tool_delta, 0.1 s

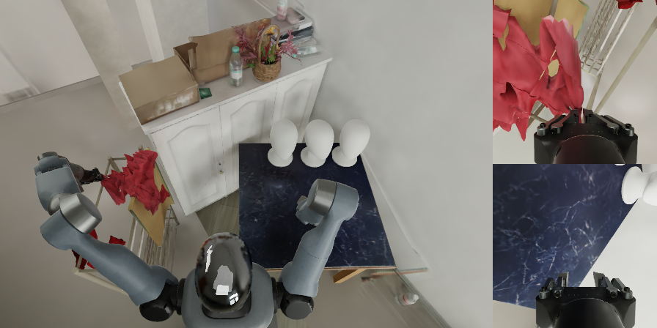R 456 1175 491, 65 72 25, 49 -64 59, 44. L -628 1044 601, 6 91 42, -88 25 -41, 9. Camera 1384, 2 83 55, 100 -2 0

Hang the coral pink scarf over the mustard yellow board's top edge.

R500500500500500500501 L500500500500500500536
